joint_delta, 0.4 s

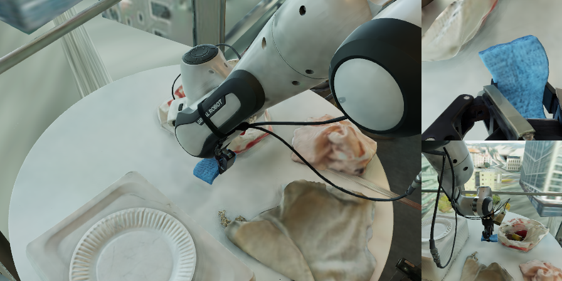R joints 11 51 -6 -94 -6 146 -85, 671 45 77, 1 -13 -99, -99 -12 1, 48. Camera 139 389 813, 59 -37 -72, -53 -85 0

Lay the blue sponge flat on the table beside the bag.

R472556527544516518483460
